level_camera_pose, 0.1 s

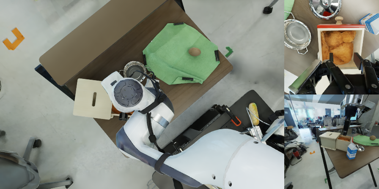R -70 872 38, -10 99 -2, -10 -3 -99, 51. Camera 1003, 0 100 8, 100 0 0
R483718260490599498490497401051

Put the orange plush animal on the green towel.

R482719260490599501488500401051
